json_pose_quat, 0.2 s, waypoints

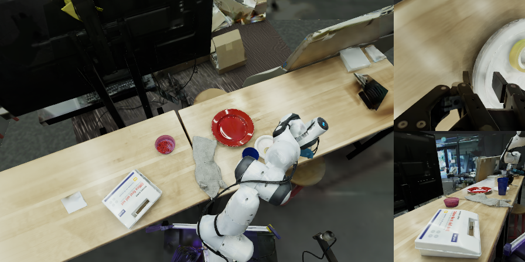R 500 -368 33, 4 29 -96, 13 95 29, 34. Camera -83 109 1422, 45 1 -90, 0 -100 -1
{"arm": {"position": [0.500, -0.368, 0.033], "rotation": [0.012, 0.066, 0.987, 0.146], "gripper": 0.034}}

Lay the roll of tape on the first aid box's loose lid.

{"arm": {"rotation": [0.012, 0.067, 0.987, 0.147], "gripper": 0.038}}
